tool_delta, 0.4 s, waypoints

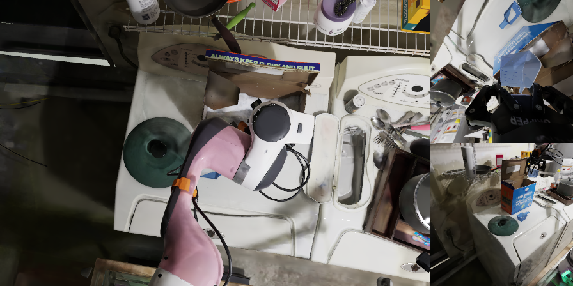R 150 1051 279, 15 96 23, -60 -10 79, 66. Camera 1401, 0 98 22, 100 0 0

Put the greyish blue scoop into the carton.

R459547527501499502460
